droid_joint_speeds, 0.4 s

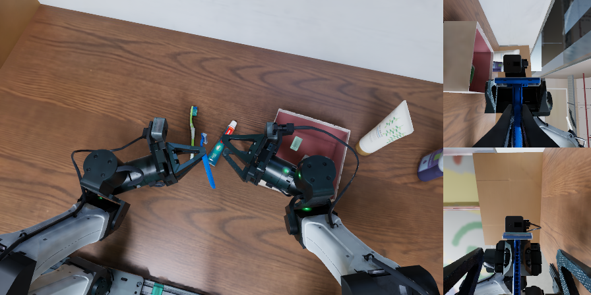R joints 22 103 40 61 -54 90, 338 30 202, 24 97 -2, -3 -1 -100, 75. L joints -9 82 19 64 50 -91, 311 81 205, 55 -84 -1, 2 0 100, 9. Camera 141 -9 760, 33 8 -94, 24 -97 0

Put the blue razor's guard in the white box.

[0.24, 0.09, 0.16, -0.05, 0.24, 0.02, 0.19, 0.00, 0.00, 0.00, 0.00, 0.00, 0.00, 0.97]
